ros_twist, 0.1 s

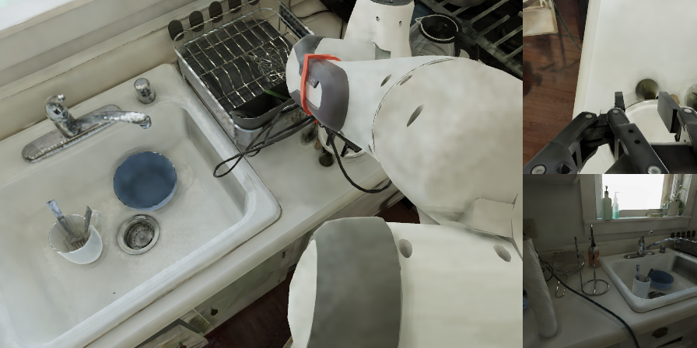R 242 -403 120, -5 10 -99, 99 -11 -6, 34. Camera 106 34 816, 28 -36 -89, -78 -63 0

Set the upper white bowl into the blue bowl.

twist: {linear: {x: -0.045, y: -0.103, z: -0.004}, angular: {x: 0.00, y: 0.04, z: -0.24}}
gripper: {position: 0.034}
